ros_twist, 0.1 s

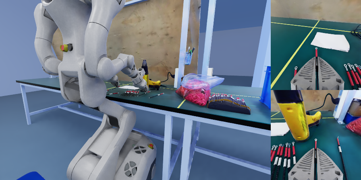R 506 -142 25, 77 -2 -64, -3 -100 -1, 6. L 512 174 43, 73 22 -65, 29 -96 0, 6. Camera -435 -601 253, 84 50 -20, 51 -86 0

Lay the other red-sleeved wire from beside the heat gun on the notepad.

right_twist: {linear: {x: -0.010, y: 0.002, z: 0.008}, angular: {x: 0.00, y: 0.00, z: 0.00}}
right_gripper: {position: 0.000}
left_twist: {linear: {x: 0.052, y: 0.014, z: 0.024}, angular: {x: 0.03, y: -0.05, z: -0.09}}
left_gripper: {position: 0.000}
